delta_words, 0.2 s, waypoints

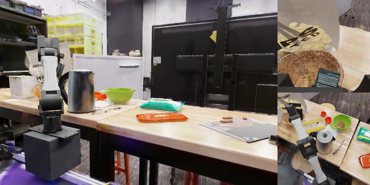R -558 110 1281, -7 54 84, 99 11 0, 44. Camera 252, 0 14 99, 100 -2 0

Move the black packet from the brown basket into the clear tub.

R right 35 down 25 near 30 tipnear 12 ccw 10 tipright 4 close 5
